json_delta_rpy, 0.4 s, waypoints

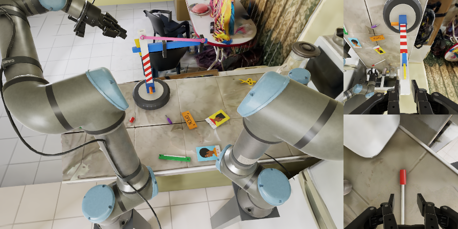R 318 -524 83, -14 -18 -97, -68 74 -4, 48. L 623 202 439, 6 -73 -68, 100 9 -1, 27. Camera -155 49 945, 56 -3 -83, -9 -100 -3

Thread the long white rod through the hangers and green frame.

{"right": {"position": {"x": -7.4, "y": -15.7, "z": -11.4}, "rotation": {"roll": 0.3, "pitch": 2.9, "yaw": -1.0}}, "left": {"position": {"x": 0.1, "y": 0.0, "z": -0.1}}}
